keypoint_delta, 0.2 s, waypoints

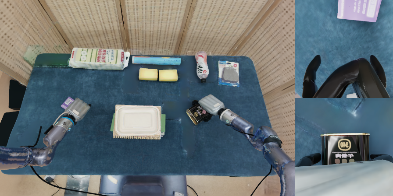R 292 814 238, -30 93 -21, -51 3 86, 92, tips -12 79 135, -18 156 142, -26 78 90, -36 77 70, -51 84 60. L -330 791 213, -6 99 -12, 46 14 88, 89, tips 27 72 133, 40 149 140, 37 73 85, 46 78 65, 62 74 56. Camera 859, 1 93 36, 100 -1 0

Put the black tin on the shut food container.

R498481499476501539522498460t500501500i500500500l500500500 L490479502499501507500498491t500500500i500500500
